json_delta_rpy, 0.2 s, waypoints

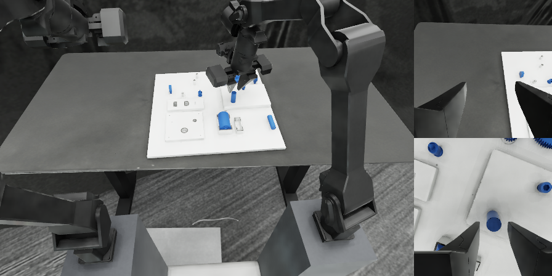R 411 -96 75, 16 11 -98, 35 -93 -4, 28. L 357 245 276, 75 -1 -66, -1 -100 1, 49. Camera -171 32 533, 65 -4 -76, -8 -100 -1

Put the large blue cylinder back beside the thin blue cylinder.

{"right": {"position": {"x": 0.1, "y": -0.1, "z": 15.1}, "rotation": {"roll": -0.1, "pitch": -0.2, "yaw": 0.0}, "grip": 0.37}, "left": {"position": {"x": 0.1, "y": 0.2, "z": 0.2}, "rotation": {"roll": 0.0, "pitch": 0.0, "yaw": 0.1}, "grip": 0.58}}
